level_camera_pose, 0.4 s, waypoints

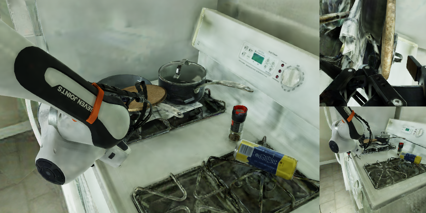R -76 484 677, 39 19 90, -10 -96 25, 55. Camera 594, 0 58 81, 100 0 0
R481621419539519590490404525055

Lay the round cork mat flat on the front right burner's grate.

R482622422540520589490404526055
